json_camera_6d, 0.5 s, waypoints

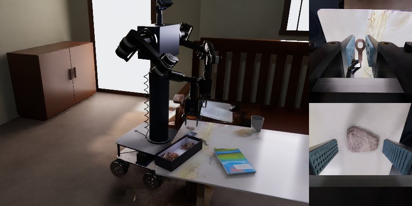R 278 166 2079, 0 94 34, -96 -9 26, 76. L 380 17 2118, -6 99 16, 95 10 -29, 18. Base. Camera 894, 0 -94 -34
{"right": {"position": [0.278, 0.166, 2.079], "rotation": [-0.275, 0.325, -0.905, -0.961, -0.093, 0.259], "gripper": 0.076}, "left": {"position": [0.380, 0.017, 2.118], "rotation": [0.301, -0.134, 0.944, 0.952, 0.104, -0.289], "gripper": 0.018}, "base": [0.000, 0.000, 0.000]}

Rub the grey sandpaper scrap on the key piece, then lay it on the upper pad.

{"right": {"position": [0.274, 0.184, 2.087], "rotation": [-0.284, 0.324, -0.902, -0.959, -0.096, 0.268], "gripper": 0.077}, "left": {"position": [0.380, 0.017, 2.118], "rotation": [0.299, -0.136, 0.945, 0.952, 0.103, -0.287], "gripper": 0.017}, "base": [0.000, 0.000, 0.000]}
